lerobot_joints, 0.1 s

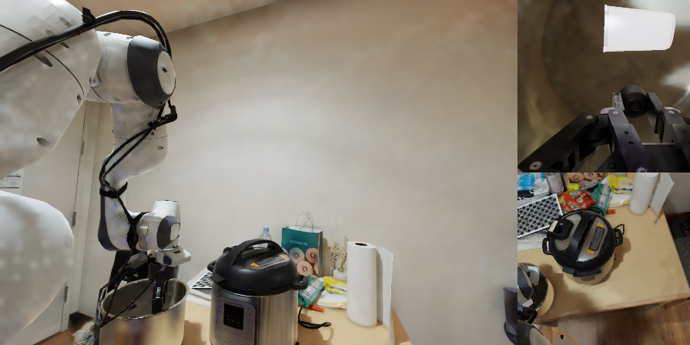R joints 21 23 3 -133 -2 156 76, 473 211 89, 0 0 -100, 77 63 0, 27. Camera -31 -299 487, 92 38 8, 37 -93 4
{"j1.pos": 20.5, "j2.pos": 23.2, "j3.pos": 3.3, "j4.pos": -132.7, "j5.pos": -1.5, "j6.pos": 156.4, "j7.pos": 76.4, "grip.pos": 31}

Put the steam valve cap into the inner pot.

{"j1.pos": 21.2, "j2.pos": 28.1, "j3.pos": 2.4, "j4.pos": -130.2, "j5.pos": -2.3, "j6.pos": 158.8, "j7.pos": 77.0, "grip.pos": 0}
